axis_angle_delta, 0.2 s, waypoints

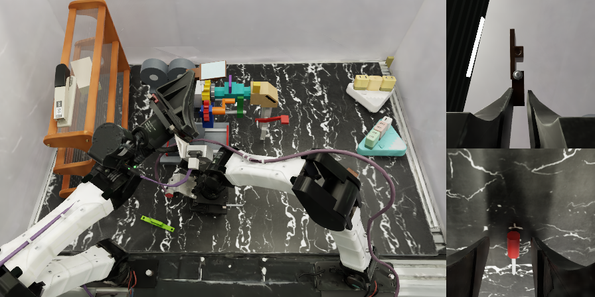R 189 55 20, -1 28 -96, 100 4 0, 47. L 275 81 438, 52 -78 36, 28 -24 -93, 13. Camera -172 -4 921, 52 4 -85, 2 -100 -4

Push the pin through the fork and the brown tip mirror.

right gripper: 4.3
left position: 0.0 0.0 0.0; rotation: 0.18 -0.73 0.66 0.1; gripper: 0.0
